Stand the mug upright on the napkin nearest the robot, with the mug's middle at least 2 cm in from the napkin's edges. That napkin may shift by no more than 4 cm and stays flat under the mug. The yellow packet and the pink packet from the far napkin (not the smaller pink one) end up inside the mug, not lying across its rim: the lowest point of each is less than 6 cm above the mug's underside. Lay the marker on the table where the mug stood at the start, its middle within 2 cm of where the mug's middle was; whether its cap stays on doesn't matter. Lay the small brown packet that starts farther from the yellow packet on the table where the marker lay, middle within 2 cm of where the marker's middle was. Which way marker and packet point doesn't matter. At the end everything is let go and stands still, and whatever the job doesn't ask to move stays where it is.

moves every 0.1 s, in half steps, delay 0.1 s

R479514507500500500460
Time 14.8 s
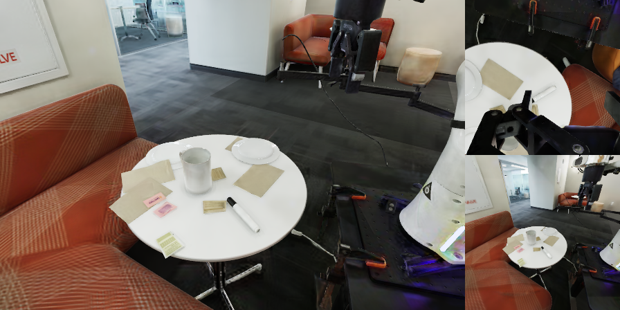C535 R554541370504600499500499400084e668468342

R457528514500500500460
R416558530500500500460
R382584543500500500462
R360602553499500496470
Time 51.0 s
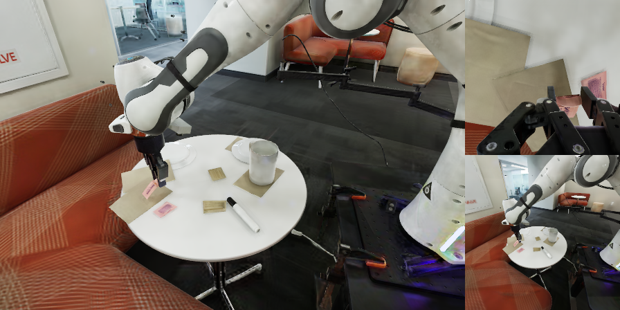C535 R448616397507600500555496417033e547498367

R558308514508554475490
R609364529510556474490
R650412540510556474490
R685458545507554474490
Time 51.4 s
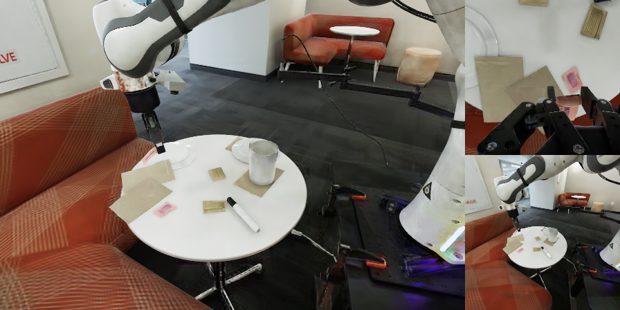C535 R456592400518598499532493406033e553487365

R709482545507552474490
R719490539507550476490
R723488534507550476490
R721484532506548479490
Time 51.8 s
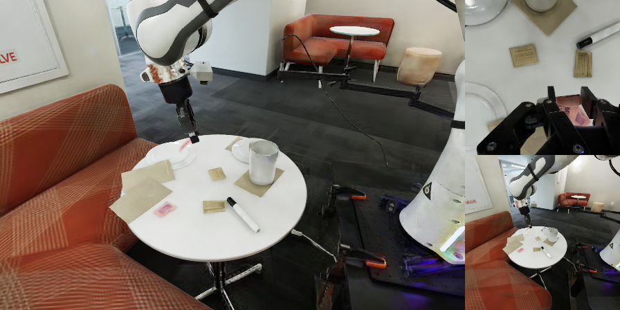C535 R483592408530595495507493400033e562477365

R719482532508548481490
R714482533508546481490
R711484533509546482490
R682486526509540485490
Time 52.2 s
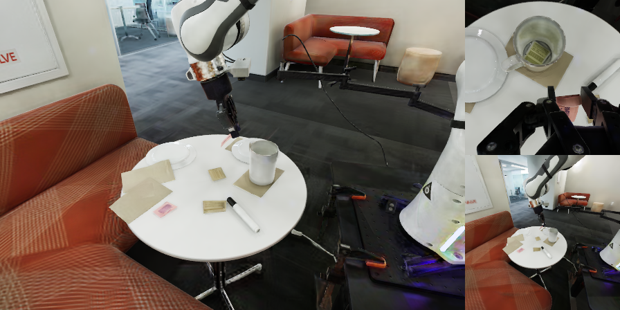C535 R512591415539591489483495402033e572468366

R652486517508534488490
R598488505508522494490
R557490497506512498490
R531492493507506499490
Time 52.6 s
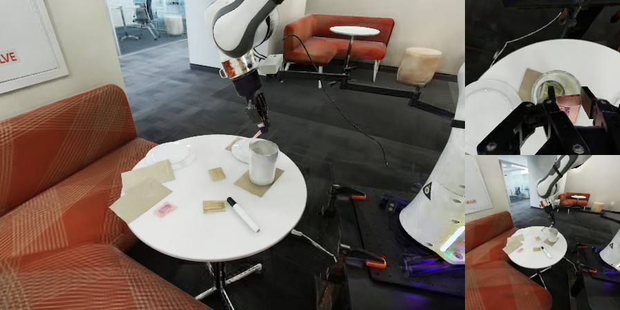C535 R529590418542589485470497405033e580463367

R519494495507502499490
R516494497507502499490
R514494499
R512494495
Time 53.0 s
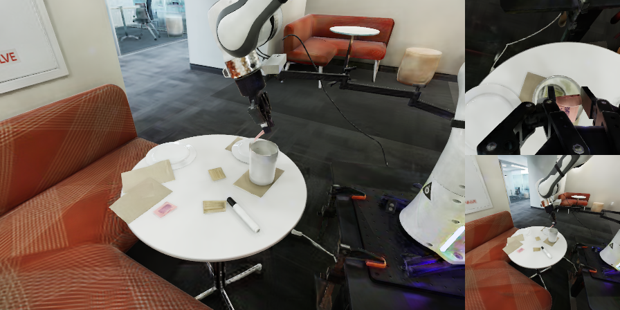C535 R530590418542590486470499405033e581462366

R509494495
R505496496
hold
hold
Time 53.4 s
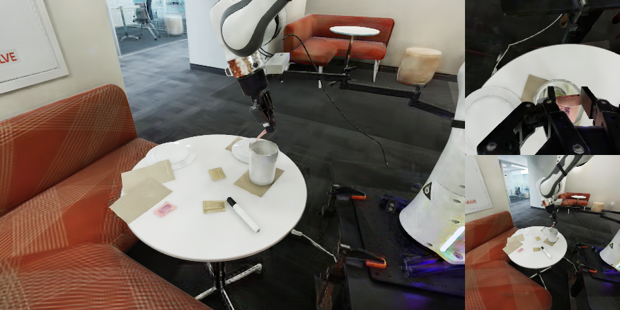C535 R531589417542590487469500405033e583461366

hold
R498504501
R497504503
R497504503
R497504503
R497504503
R498504504
R498502504
R498502504
hold
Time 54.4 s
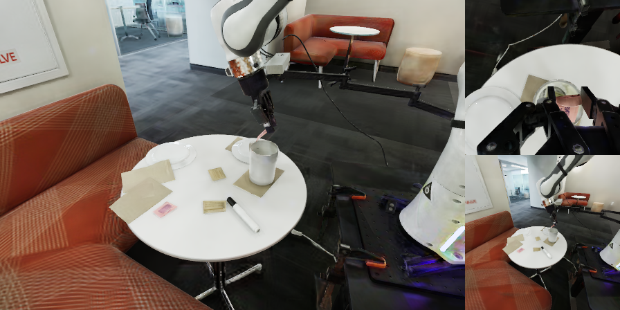C535 R532589417542590487469501405033e583461366

hold
R497498503
R497498503
hold
hold
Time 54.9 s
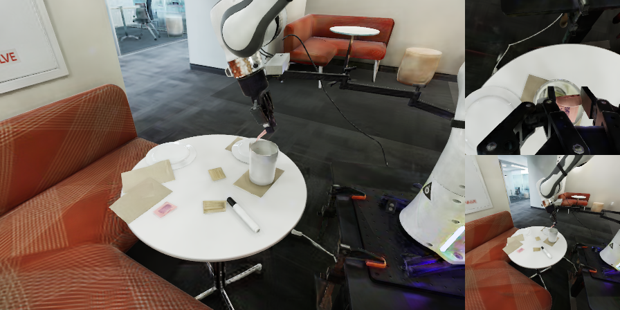C535 R531589417542590487469501405033e583461366

hold
R498518501
R497536503
R494554505
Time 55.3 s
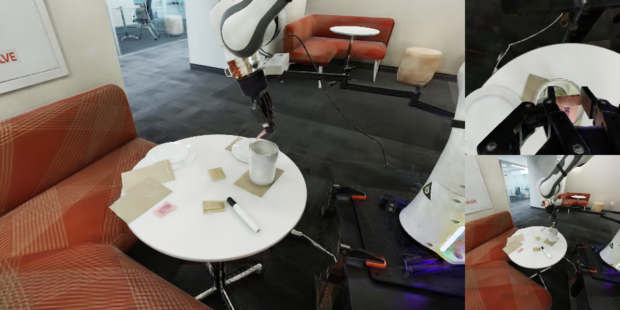C535 R531590418542590487469501405033e582462366

R491566505
R490568503
R488568502
R490562500494502502490
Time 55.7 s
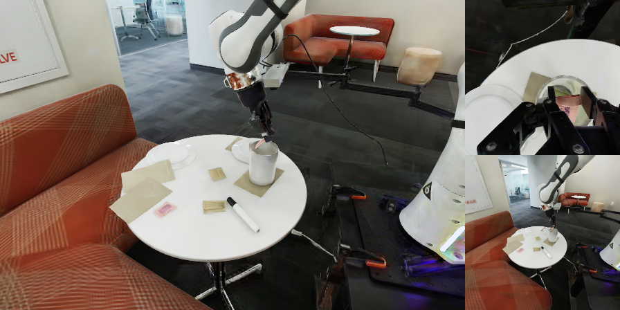C535 R531600419543589489470503405033e577465367

R489560499495502504490
R490556498495500504490
R492554496495500504490
R492546496494500505490
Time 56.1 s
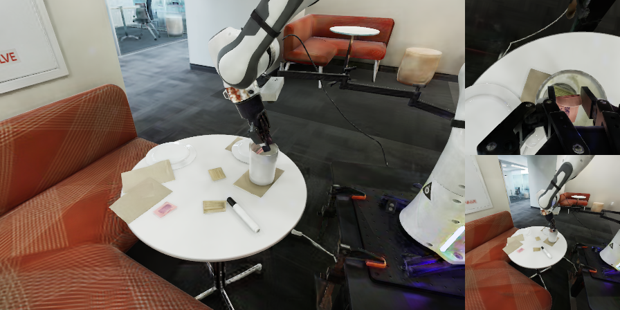C535 R531608419544589489470503405033e572469369

R492540496494502505490
R493526498495502504490
R493514498495502504490
R492504496495500504490
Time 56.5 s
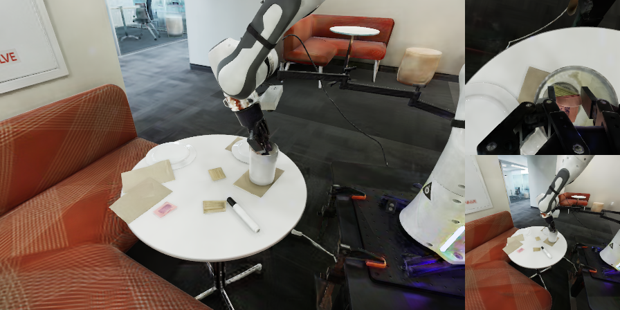C535 R531613419544589488470503405033e569472370

R491500495495500507490
R492500494495500507490
R495500494495502507490
R498500494
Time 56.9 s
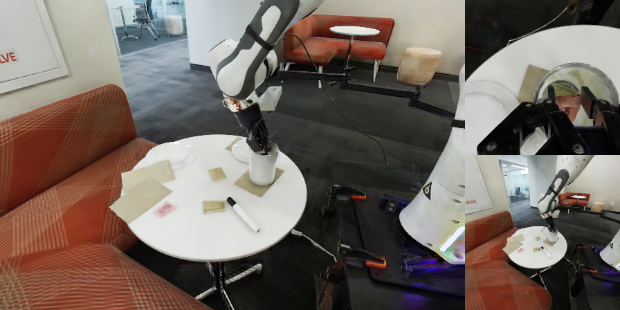C535 R530613419543589488470501405033e568472370

R499498496
R500498497
R502496496
R502496496
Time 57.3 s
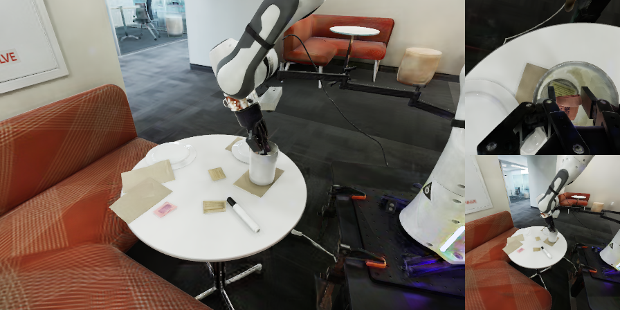C535 R529614419542590486469500405033e569472371

R502496496
R502496496
R503496497
R505498496
R506500498
R506500498500500497514
